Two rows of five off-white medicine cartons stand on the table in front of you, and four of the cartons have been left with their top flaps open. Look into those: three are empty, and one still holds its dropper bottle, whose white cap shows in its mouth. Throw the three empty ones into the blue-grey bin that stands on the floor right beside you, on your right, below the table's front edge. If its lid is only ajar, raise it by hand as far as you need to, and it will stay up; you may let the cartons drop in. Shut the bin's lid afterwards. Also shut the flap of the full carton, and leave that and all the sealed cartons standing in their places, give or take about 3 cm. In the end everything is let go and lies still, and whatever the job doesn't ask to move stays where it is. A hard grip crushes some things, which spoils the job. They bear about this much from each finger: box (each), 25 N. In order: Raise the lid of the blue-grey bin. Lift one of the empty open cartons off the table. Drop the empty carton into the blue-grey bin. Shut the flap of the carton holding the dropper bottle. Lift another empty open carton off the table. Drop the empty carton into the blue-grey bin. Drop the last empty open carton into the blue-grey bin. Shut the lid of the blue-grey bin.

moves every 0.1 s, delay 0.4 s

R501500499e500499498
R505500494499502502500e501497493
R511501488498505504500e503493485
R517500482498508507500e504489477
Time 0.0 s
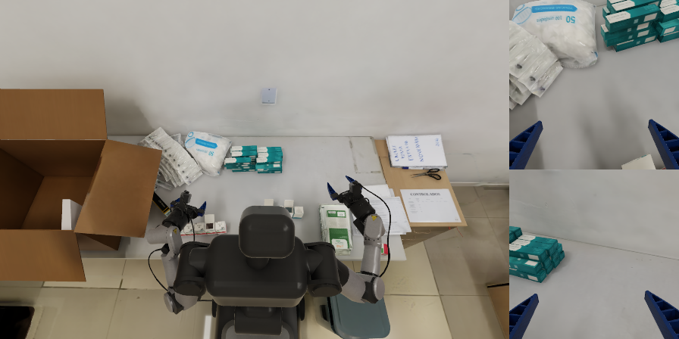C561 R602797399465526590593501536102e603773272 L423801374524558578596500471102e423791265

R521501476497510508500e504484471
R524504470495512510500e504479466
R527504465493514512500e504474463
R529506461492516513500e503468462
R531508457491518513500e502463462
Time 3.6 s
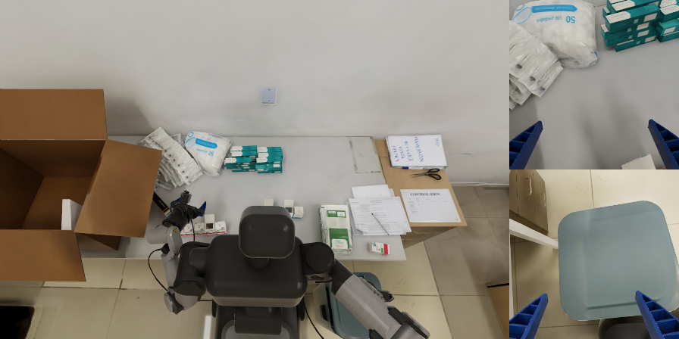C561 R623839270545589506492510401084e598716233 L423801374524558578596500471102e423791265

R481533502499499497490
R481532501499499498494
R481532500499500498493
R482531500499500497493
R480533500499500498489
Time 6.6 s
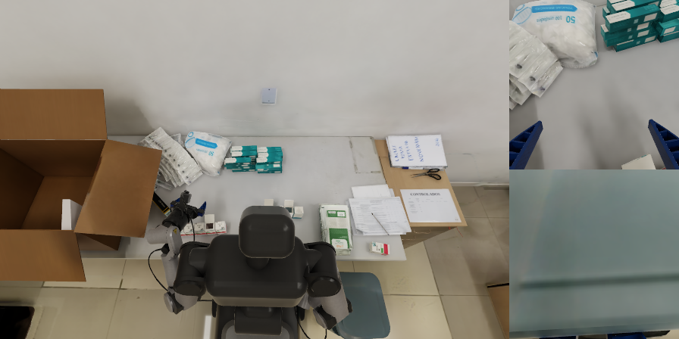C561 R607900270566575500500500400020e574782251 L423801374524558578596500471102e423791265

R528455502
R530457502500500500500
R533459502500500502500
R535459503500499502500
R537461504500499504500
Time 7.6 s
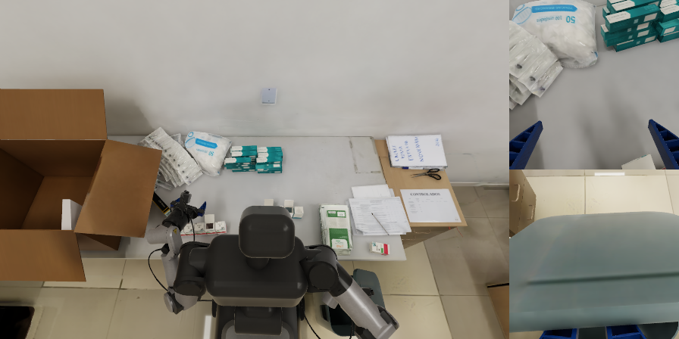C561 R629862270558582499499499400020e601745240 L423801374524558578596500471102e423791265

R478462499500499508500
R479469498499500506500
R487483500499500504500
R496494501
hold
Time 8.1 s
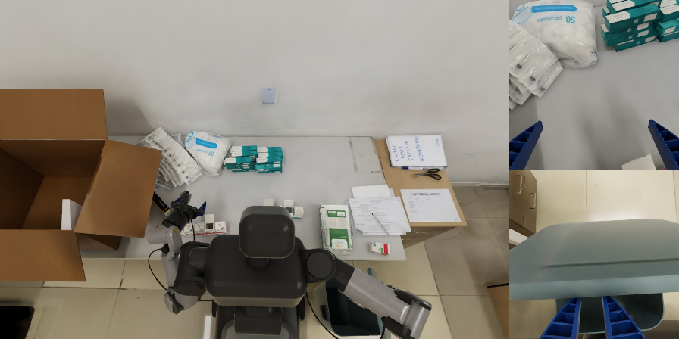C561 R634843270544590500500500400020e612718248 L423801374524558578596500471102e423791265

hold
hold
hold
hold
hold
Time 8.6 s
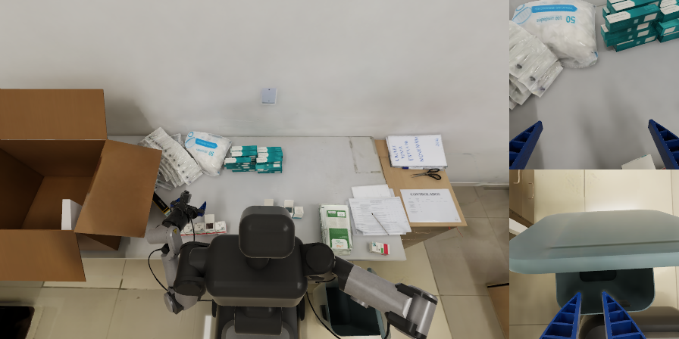C561 R630839270541591499500499400020e612710251 L423801374524558578596500471102e421791266

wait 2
L503500501500502501500e497499501
L511499503500507503500e489497504
L523498506499515505500e477494508
L533499506498521508500e466490513
L538503501497526511500e460484516
L540509494495530513500e456479519
L535515486493531515500e453472523
L528520478491531516500e453466524
L517524470489531517500e456460525
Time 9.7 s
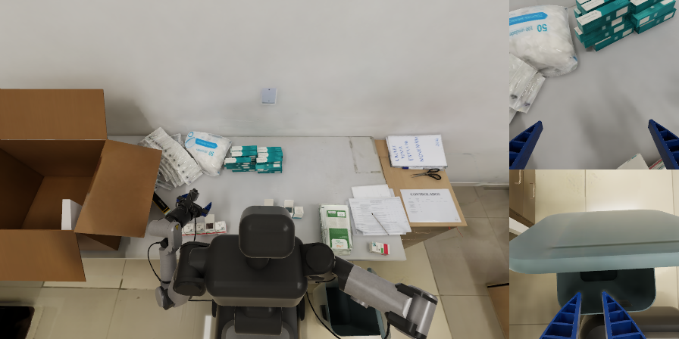C561 R630839270541591499500499400020e612710251 L435802375538563568583509445102e410786271

L504526465487528518500e461457526
L491526463486524518500e467455524
L482523463486521517500e473455521
L476518466487517515500e479458518
L474513471489513513500e485464514
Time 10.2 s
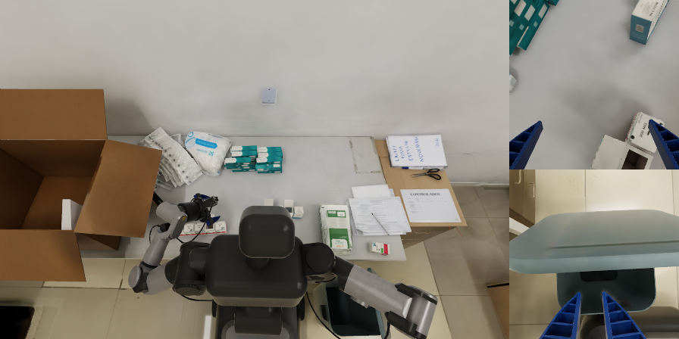C561 R630839270541591499500499400020e612710251 L446812363544584532538515409102e389770283

L477508479491508510500e490472510
L486504487495504506500e495483506
L494501495498502502500e498493502
L499501498
hold
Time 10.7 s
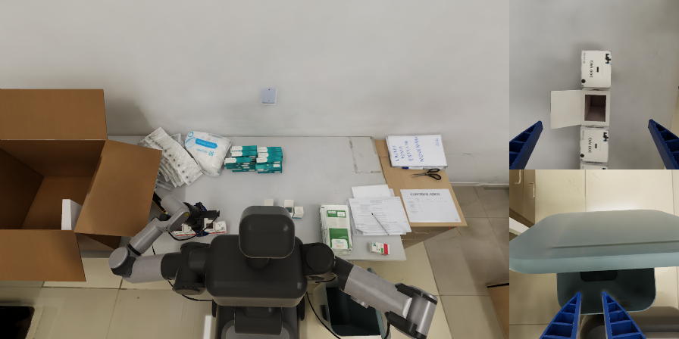C561 R630839270541591499500499400020e612710251 L434820347526597504510501400102e379752291

hold
hold
hold
L501505500500500500494
L502511500500501500494
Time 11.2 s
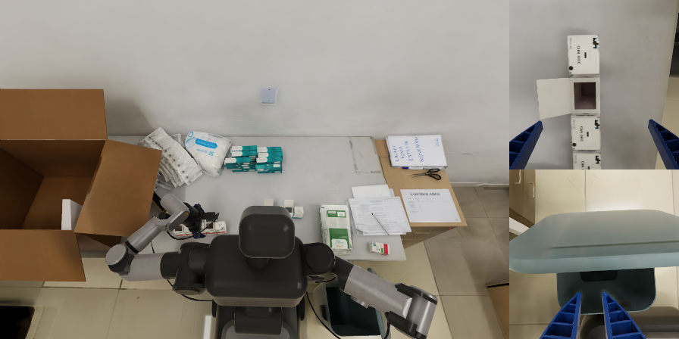C561 R630839270541591499500499400020e612710251 L433820346524597502508500400102e378748293

L504513500500501500488e498492505
L504513500500501500488e497488507
L501513499500501501488
L502514499500500500488
L503514500500500500488
L503514500500501500488e500499505
L504513500500501500488e500498506
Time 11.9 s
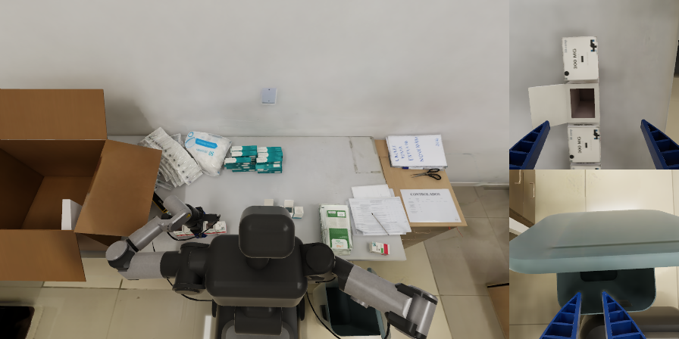C561 R630839270541591499500499400020e612710251 L434826346524597502506500400084e378747294

L501513500500500500488
L503513500500500500488
L504513500500500500488
L505513500500500500488
L504513501500500500488
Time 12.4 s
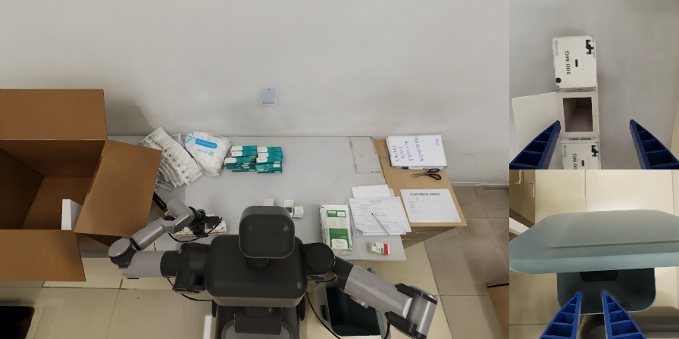C561 R630839270541591499500499400020e612710251 L435833346524597501506500400064e379749296

L504513501500500499488e502506503
L504513501500500499488e502505503
L502510500500500500488
L503507501500500500488
L501504501501500500488
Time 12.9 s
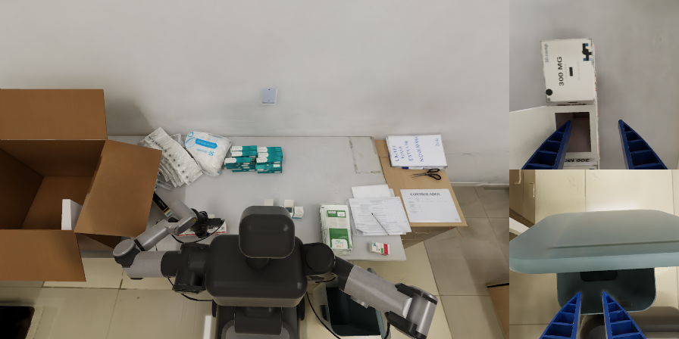C561 R630839270541591499500499400020e612710251 L437840346524597501506500400041e380754296

L501501501501500500488
L500500500500500500488
L500500500500500500489
L500491500500500500491
L500483500500500500495
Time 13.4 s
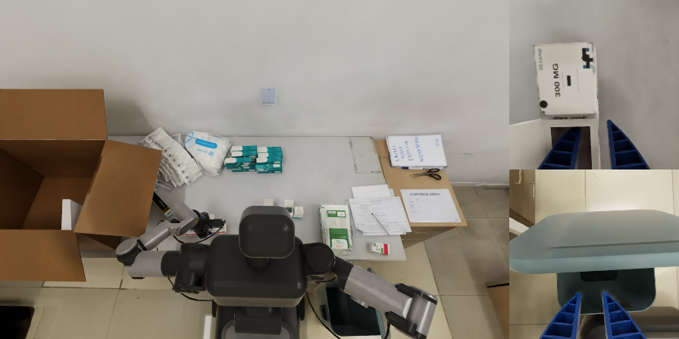C561 R630839270541591499500499400020e612710251 L438843346524597502506500400019e381755297

L499469501
L500460502
L500453503
L500451503501500501506e492458507
L499457503e494459506
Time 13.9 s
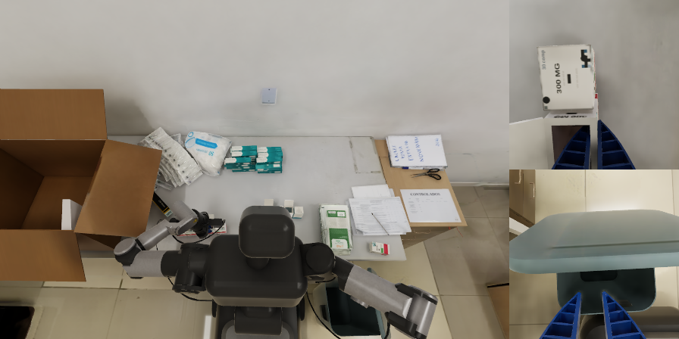C561 R630839270541591499500499400020e612710251 L438839345524597501506500400005e380752297

L499464503
L500480502
L499493502
hold
hold
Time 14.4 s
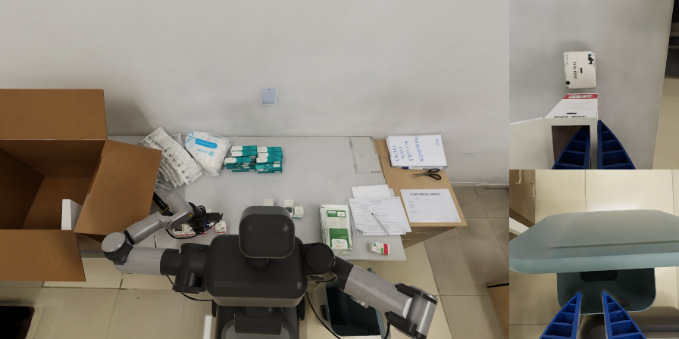C561 R630839270541591499500499400020e612710251 L438816345524597501506499400005e377736299

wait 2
L513491505500501493500
L524483510500502486500
L530479516501502482500
L532478516501502481500
L533477516501501480500
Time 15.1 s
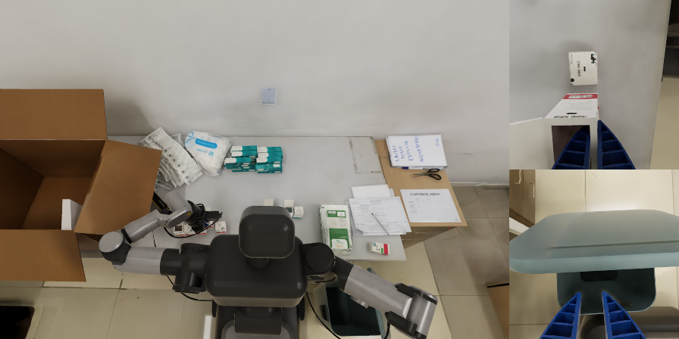C561 R630839270541591499500499400020e612710251 L440813346527596501505499400005e376734299

L532476517501501480500
L532476517501502480500
L532476516501502480500
L532476516501502480500
L532477515501502481500
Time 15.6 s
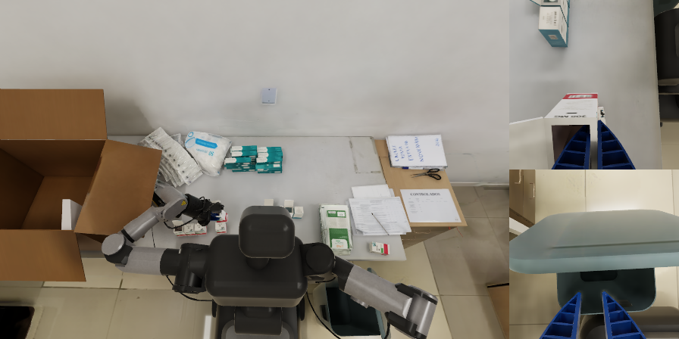C561 R630839270541591499500499400020e612710251 L455803351555583499501498400005e377739300

L533477515501502481500
L534476514500502480500
L531478513500502482500
L528480512500502484500
L516489507500502491500
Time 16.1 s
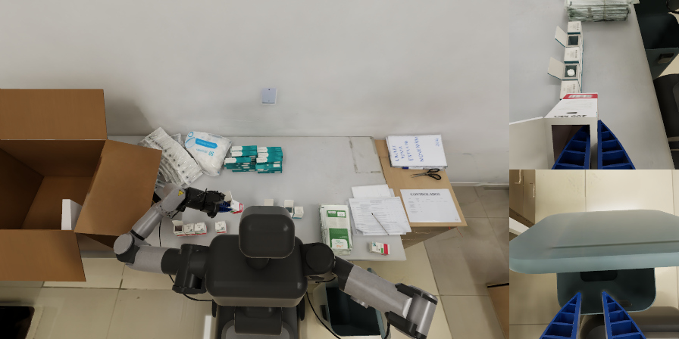C561 R630839270541591499500499400020e612710251 L473790359582557496496499400005e383754305

L506497502500501497500
hold
hold
hold
R493491512502500503505
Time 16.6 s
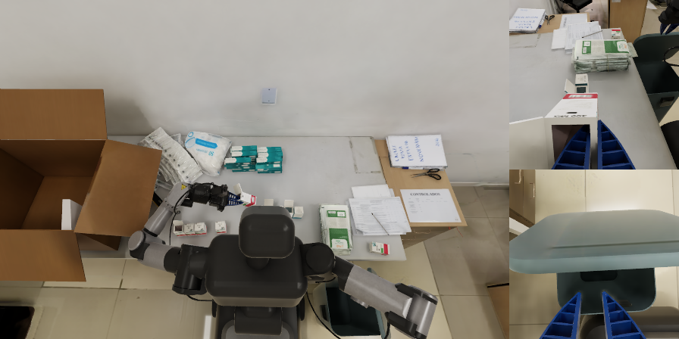C561 R630839270541591499500499400020e612708251 L483782363592538494493500400005e389763310

R486482523503501505505
R480474534503501507512
R477470538503502509509
R476468542503501510513
R477468541503501509509
R477468542504500509513
R477468542504501509509
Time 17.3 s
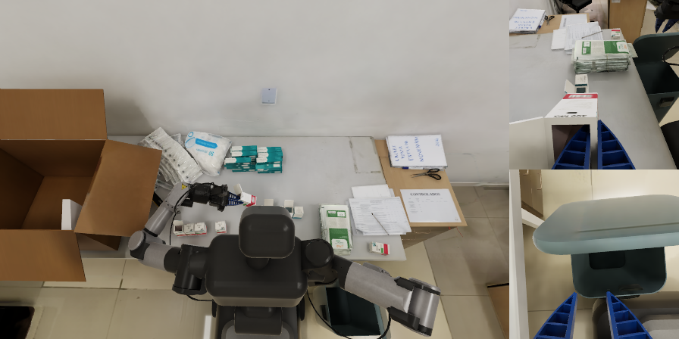C561 R623830283531595503495504400032e611699257 L484782363592538494493500400005e389764310

R479468541504501508512e488483500
R479469540504501508508e491491493
R481474536504501507510
R483479531503500505506
R482483525502500505508
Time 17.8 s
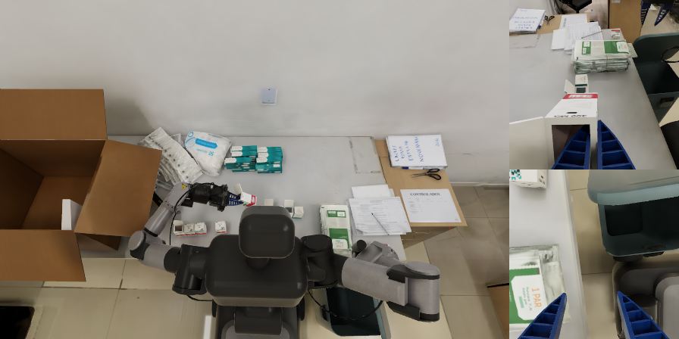C561 R610814303513599507490509401051e607687263 L484782363592538493493500400005e389764310

R479484524502500505505e506513492
R476485522502500505500e509516494
R472486523502499506500
R471488520501498506500
R470490518500498506500
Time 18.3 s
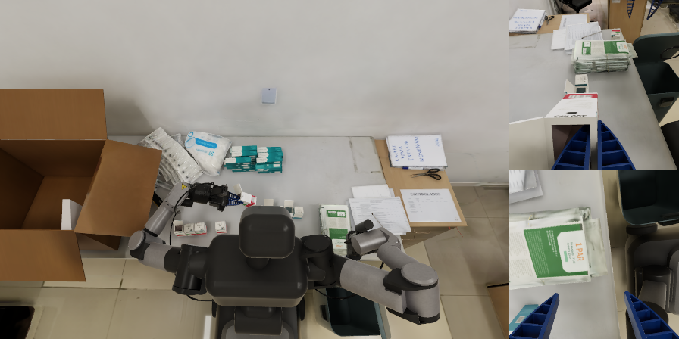C561 R601804317502599511486511402065e606686263 L484782363592538493493500400005e389764310

R469491516500498506500
R468492515500498506500
R468492514499498506500
R467493514499498506500
R468492515500498505500
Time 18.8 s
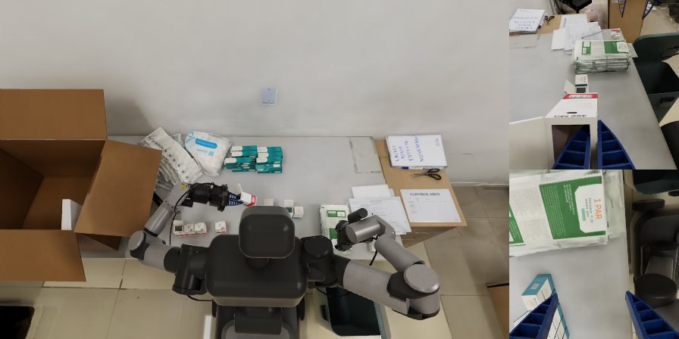C561 R586798327491599513486511402065e611691265 L484782363592538493493500400005e389764310

R468492514500498505500
R467492513500498506500
R467492513499498506500
R468492514499498506500e508515527
R468492515500498506500e506515527
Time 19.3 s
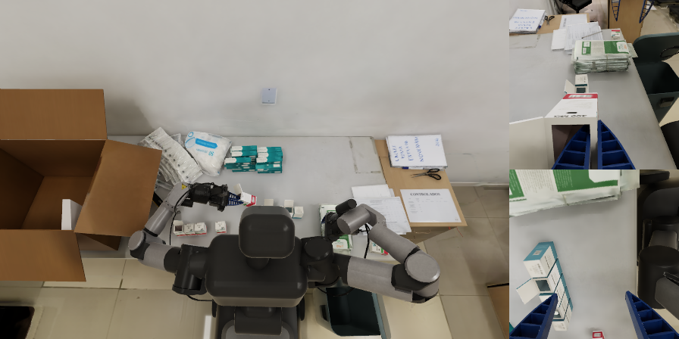C561 R570794334481598512486509401065e615695275 L484782363592538493493500400005e389764310

R467492514500498506500
R467493513499498506500
R467492513499498506500
R467492514500498506500
R467492514500498506500
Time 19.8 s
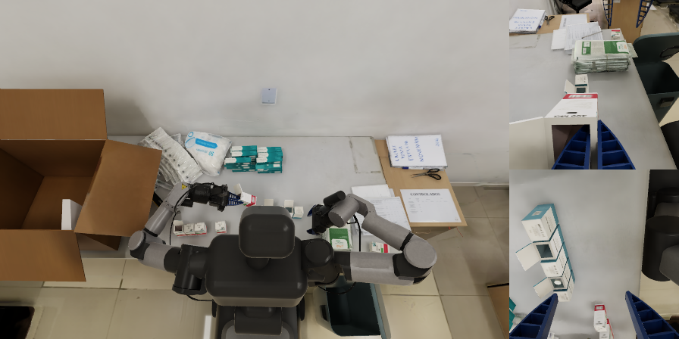C561 R554790341471595510487507401065e618700288 L484782363592538493493500400005e389764310

R468492514500498506500
R467491514500499506500
R467491514499499506500
R467492513499498506500
R467492514500498506500
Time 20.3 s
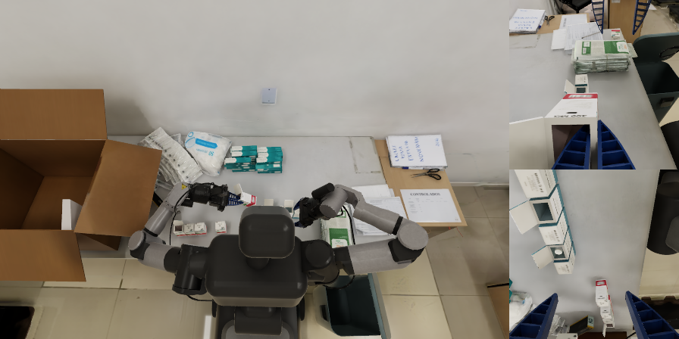C561 R538787348461592508489504401065e618704302 L484782363592538493493500400005e389764310

R467492513500498506500e486498526
R467491514499499506500e485496525
R469493514499499505500
R469493513499499505500
R481496507499499503500
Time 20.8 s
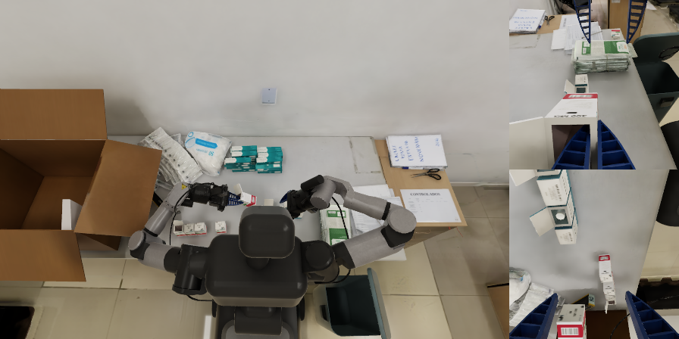C561 R522783356451587507491503400065e614706315 L484782363592538493493500400005e389764310

R483495507500499503500
R481495508500499504500
R480495507500499504500
R487497505
R490498504
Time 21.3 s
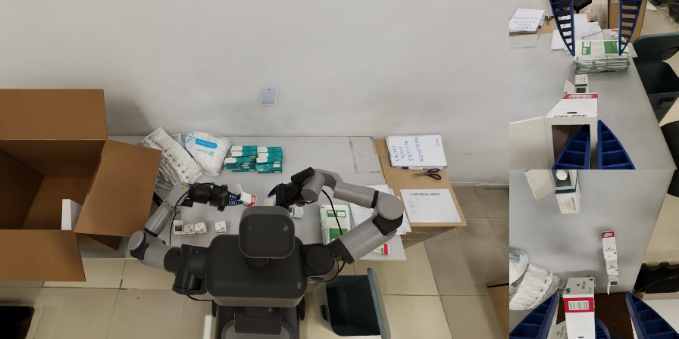C561 R510780361445583505492501400065e608707325 L484782363592538493493500400005e389764310

R490497504500500502500
R490497503
R492498503
R493498503500499501500
R493498503
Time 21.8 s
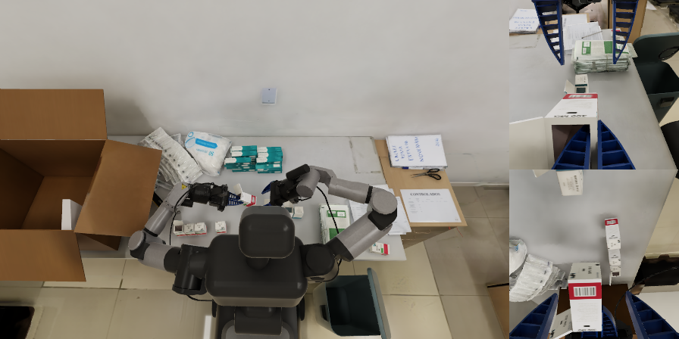C561 R504778364441581505492500400065e605708330 L484782363592538493493500400005e389764310

R493499502500500502500
R494499502
R497500501e497496502
Re497495501
hold
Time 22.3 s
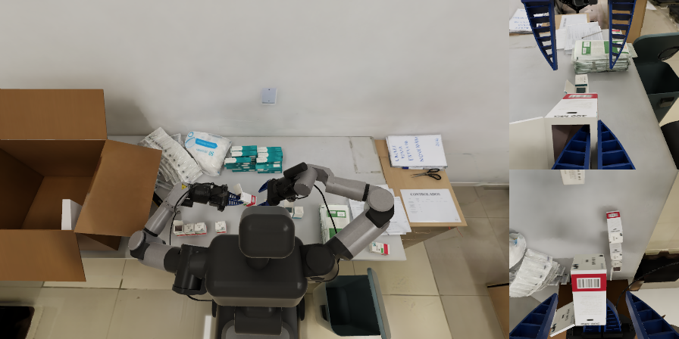C561 R500777366439579505493500400065e603708332 L484782363592538493493500400005e389764310

hold
hold
hold
R494508501
R487517501
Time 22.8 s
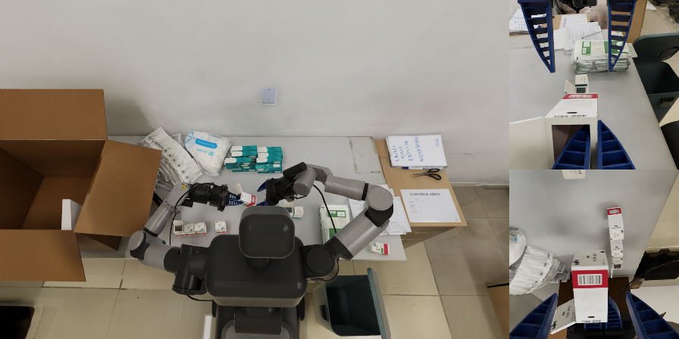C561 R500777366439579505493500400065e602708333 L484782363592538493493500400005e389764310

R485521499499499500494
R487518499499499500494
R490515500499500499495
R493510499
R494508499500500500495
R495507500
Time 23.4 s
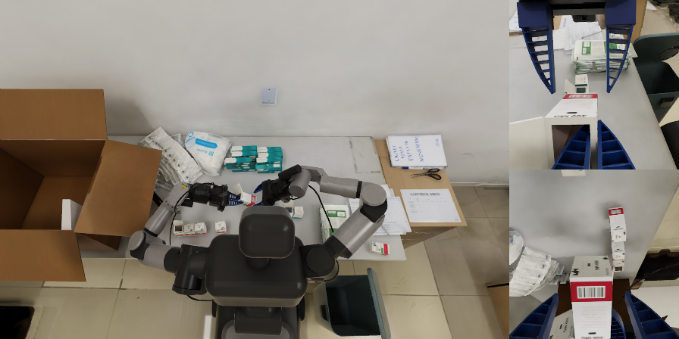C561 R495783367438579505493501400062e599709336 L484782363592538493493500400005e389764310

R496507499
R496506500
R496506500
R496507500
R497506499
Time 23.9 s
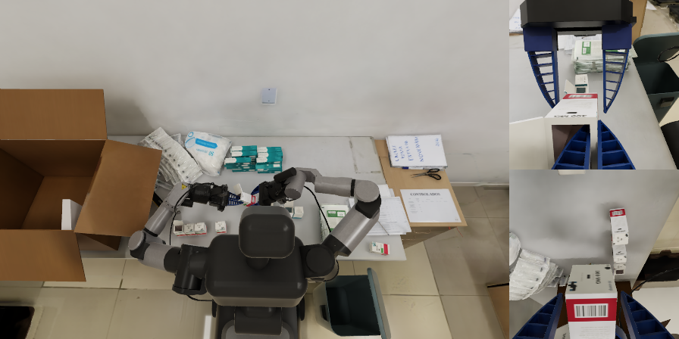C561 R491787367439579505493501400055e595711339 L484782363592538493493500400005e389764310

R498504499499500500494
R499502499499500500494
R499502500500500500488
R499501500500500500488
R500501499500500500491
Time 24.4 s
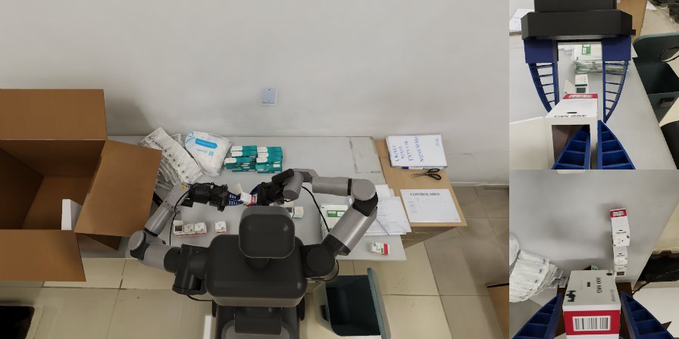C561 R490790367439579504493500400053e594712341 L484782363592538493493500400005e389764310

hold
hold
L499499500500500500515
R500500500500500500506 L498498500500500500515
L488492500500500500510
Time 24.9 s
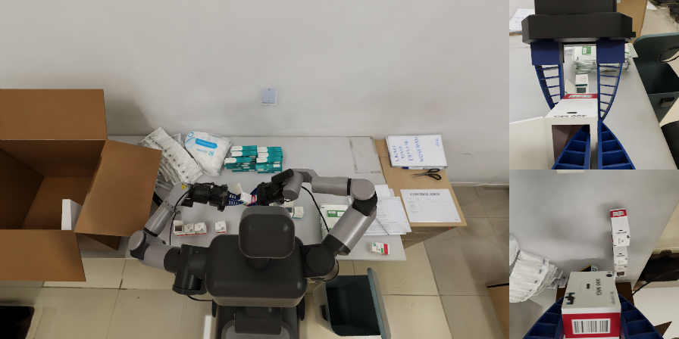C561 R489790367438579505493500400041e594712341 L484782363592538494493500400005e389763310

L479485501
L471478507500499500521
L468473510500499500521
L473474513501499501531e489473504
L480479512501499501521e491473506
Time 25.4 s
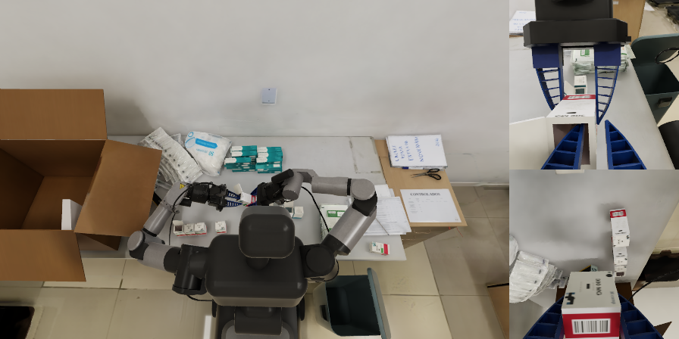C561 R489790367439579505493500400041e594712341 L480779363593537493492500400019e388761310

L489490507500499501512
L496498502
hold
hold
R515502497500500497500
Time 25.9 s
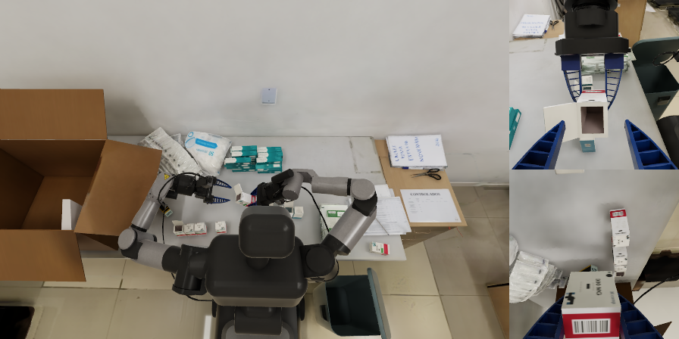C561 R490790367439579504493500400041e594712341 L469768368593537494493500400059e384752311

R529503494500501495500
R533504494500501495500
R534505494500501495500
R536505493500501495500
R536505492500501495500
R536505492500501494500
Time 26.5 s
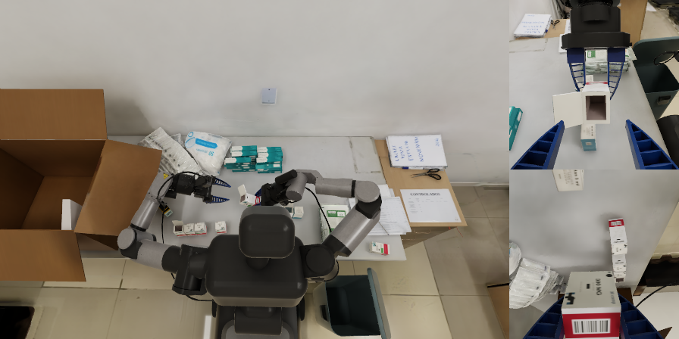C561 R498791366442582505492501400041e598710337 L469768368592538494493500400059e384752311

R537506492500501494500
R536505492500501495500
R536505492500501495500
R537505492500501494500
R536505492500501494500
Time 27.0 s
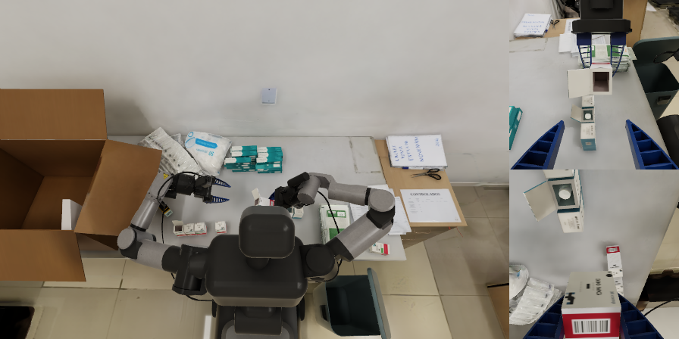C561 R516793362450587506491502400041e607708327 L469768368592538494493500400059e384752311

R536505492500501495500
R537505492500501495500
R536505492500501494500
R535505492500501494500
R536505492500501495500
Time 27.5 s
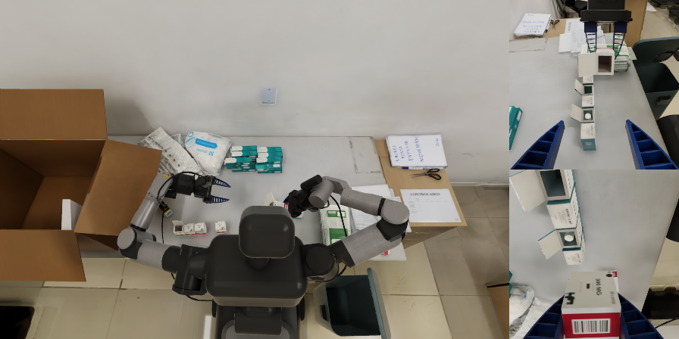C561 R533795358458591508490503401041e614706315 L469768368592538494493500400059e384752311

R536505492500502495500
R536506490499502495500
R536506489500501495500
R535505489500501495500
R534505486500501495500
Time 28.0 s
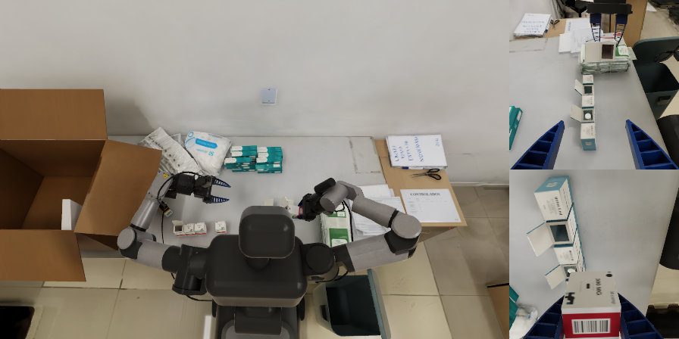C561 R551797354467594509488505401041e618704303 L469768368592538494493500400059e384752311

R534506484500501495500
R533506483499501495500
R532506482499501495500
R531507480500501495500
R530507478500502496500
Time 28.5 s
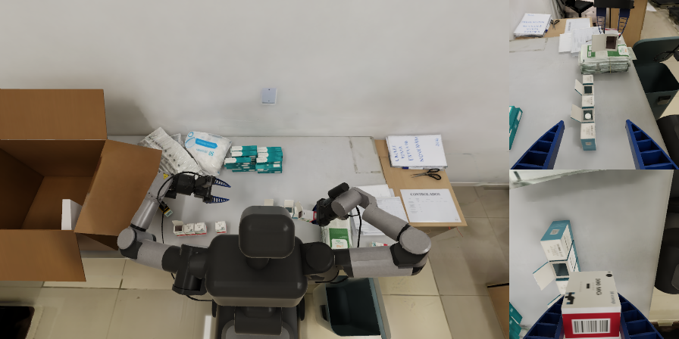C561 R569799348476597510487507401041e619703290 L469768368592538494493500400059e384752311

R528506476500501496500
R527506475500501496500
R525507474500501497500
R524507473500501497500
R523507472500501497500
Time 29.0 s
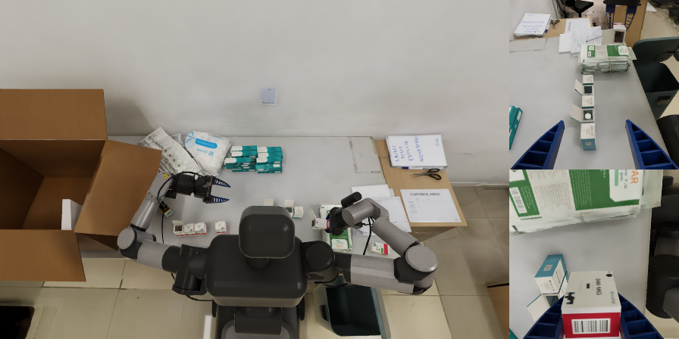C561 R584802338484598510487508401041e618701276 L469768368592538494493500400059e384752311

R521506470500501497500
R520507469
R519507468500501498500
R519507468500502498500e484500468
R518506468500502498500e483501469
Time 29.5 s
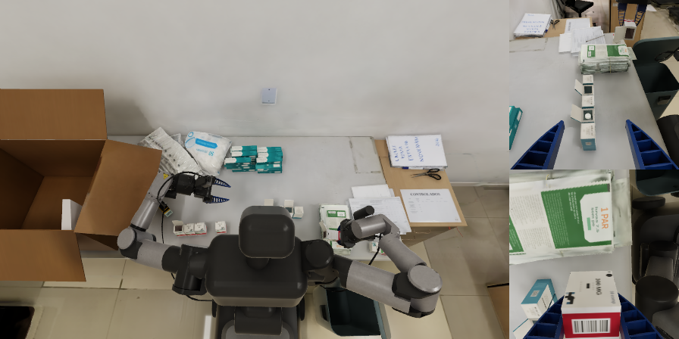C561 R596805325490599511487510401041e613699261 L469768368592538494493500400059e384752311

R517506469501501498500
R518507469501501498500
R518508468500502498500
R518509468500501497500
R517510468
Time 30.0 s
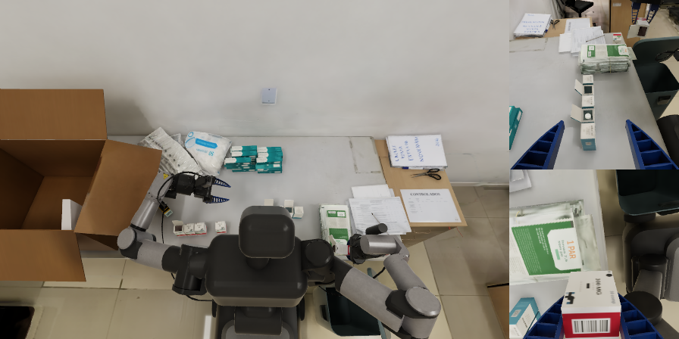C561 R605808310494599512487512401041e605698247 L469768368592538494493500400059e384752311

R516512469499501498500
R516514469499502497500
R514516470500501497500
R513518470499500497500
R512521472499500497500
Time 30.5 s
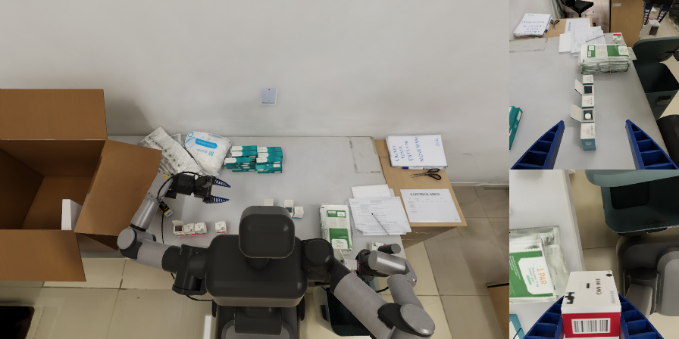C561 R613811296499599513488512402041e598698239 L469768368592538494493500400059e384752311

R511523473499500497500
R509525475499499497500
R507526477499499497500
R505529478498499498500
R503531479498499498500
